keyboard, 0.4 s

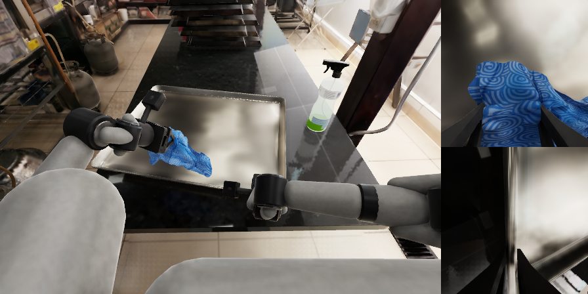R 124 573 365, 10 85 52, 14 -53 84, 11. L -158 419 454, 32 69 65, 90 -1 -43, 49. Base. Camera 609, 0 71 70, 100 0 0

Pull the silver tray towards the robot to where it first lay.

R> x11 L> x39 B -10 17 0.0
